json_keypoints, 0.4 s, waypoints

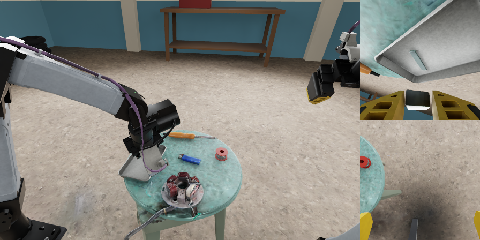R 280 -378 320, 48 0 -88, 1 -100 1, 93. L 288 97 86, 48 18 -86, -64 74 -21, 22. Camera -172 -115 513, 83 18 -53, 21 -98 0
{"right": {"points": [222.5, -377.9, 425.2, 279.2, -322.0, 319.1, 280.0, -435.0, 320.2]}, "left": {"points": [230.4, 75.9, 189.2, 274.9, 112.8, 82.0, 301.9, 81.9, 90.7]}}

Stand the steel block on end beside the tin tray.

{"left": {"points": [230.7, 59.9, 201.1, 288.9, 91.4, 99.9, 313.3, 88.4, 117.5]}}
